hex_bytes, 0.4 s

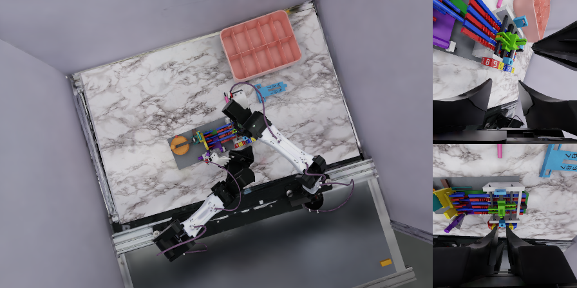R 103 1290 136, -10 97 24, 93 1 37, 18. L 112 1333 39, 11 54 83, 40 -79 46, 57. Camera 1462, 0 100 5, 100 0 0

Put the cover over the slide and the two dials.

94A8A86FA7AF7ABB885458008008008008008005CB
